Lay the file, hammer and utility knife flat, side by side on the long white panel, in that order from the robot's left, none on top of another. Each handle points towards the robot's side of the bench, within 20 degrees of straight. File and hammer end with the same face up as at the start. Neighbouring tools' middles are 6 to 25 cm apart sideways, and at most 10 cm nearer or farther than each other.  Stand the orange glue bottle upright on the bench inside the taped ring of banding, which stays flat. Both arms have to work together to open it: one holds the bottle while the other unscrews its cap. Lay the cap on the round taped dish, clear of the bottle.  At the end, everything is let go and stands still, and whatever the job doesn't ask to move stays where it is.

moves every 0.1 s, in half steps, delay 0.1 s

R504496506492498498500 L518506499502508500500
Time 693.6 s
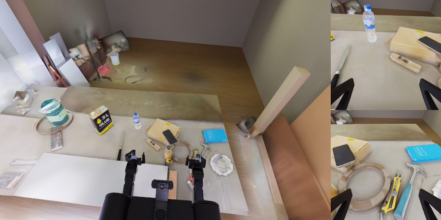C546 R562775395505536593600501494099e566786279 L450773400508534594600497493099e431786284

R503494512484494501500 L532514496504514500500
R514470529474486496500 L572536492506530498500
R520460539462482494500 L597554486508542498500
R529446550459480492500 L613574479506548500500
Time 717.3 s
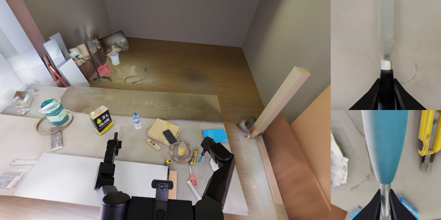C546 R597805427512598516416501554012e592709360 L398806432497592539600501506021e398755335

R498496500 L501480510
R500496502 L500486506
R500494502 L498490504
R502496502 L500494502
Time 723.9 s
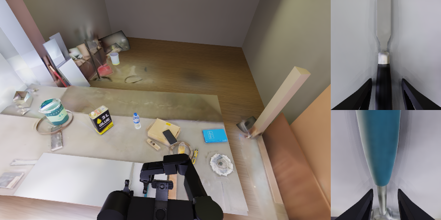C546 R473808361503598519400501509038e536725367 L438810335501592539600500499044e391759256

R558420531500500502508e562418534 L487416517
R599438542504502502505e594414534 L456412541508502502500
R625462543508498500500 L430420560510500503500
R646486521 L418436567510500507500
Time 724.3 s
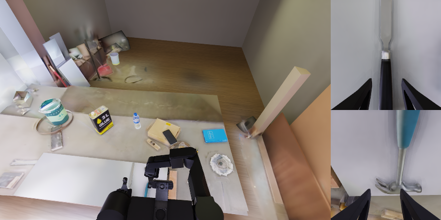C546 R492798369501598520401499513043e553715369 L431798339502593538600498499044e385755259

R647490515 L424446563510500505500
R641482519502498500500e626438488 L443460546508500506500
R642476525504500502500e619426483 L456468537508500508500
R646478531504500498500 L477482523
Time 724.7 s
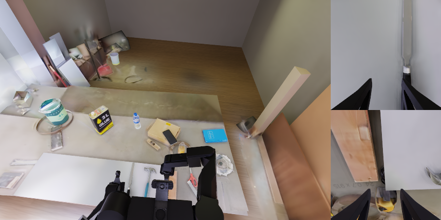C546 R516797373500598520401498513043e574709367 L424793344502592540600498499044e379750262

R646482527500504498500 L481486519
R637486542500504500500 L487486517
R634484556502506500500 L487486515
R629484574504510498500e576464457 L487486515
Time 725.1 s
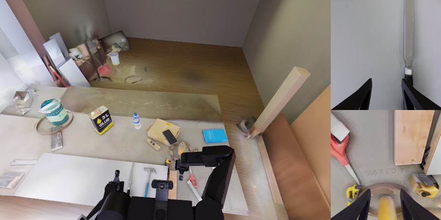C546 R541795381499598518401496514043e593698361 L423793345501592540600499499044e379749263

R624488593504514500500e564482460 L487486515
R609492610502522504500 L493490512
R602492624504520500500 L496494506
R591486643508520498500 L498498502
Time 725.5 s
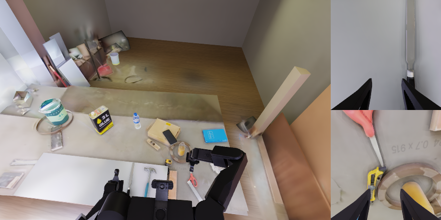C546 R563795402497599516403493524043e600695357 L422792346500591541600500499044e378748264

R579488647508522498500e477524515
R563496644508518498500e461542524 Le492492506
R548512629504522506500 Le492492506
R542540596502516500500
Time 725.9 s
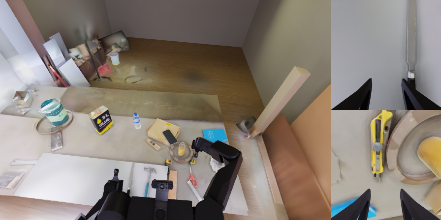C546 R573796427497598519406490533043e592701361 L420791347499591542600501499044e377748264

R538558572504514496500 L506502498
R530558532502508496500 L506502498
R523544513502506496500e480546501 L504500498
R514514507e500522496
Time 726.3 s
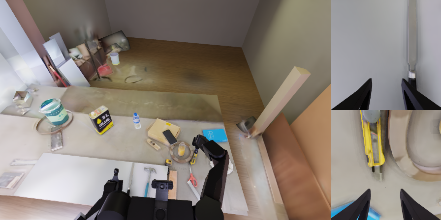C546 R577806433500598519407492537043e584709364 L421791347500591542600501499044e377747265

R504500506
R498494504
R498496504
R498496504
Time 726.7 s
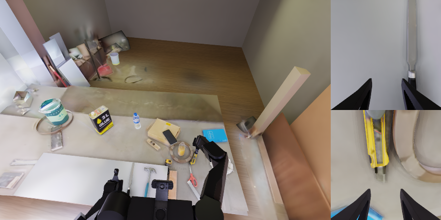C546 R577806434499598520408492538043e584711364 L421791347500591542600501499044e377747265

R498496504
R498496502
R498496502
R498496502
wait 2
R500514496
R504530494500498500500
R505548484
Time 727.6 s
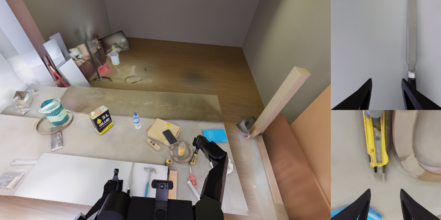C546 R577807434498598520407491536043e584713364 L421791347500591542600501499044e377747265

R508562471498498500500
R504548470
R506530474
R501510486
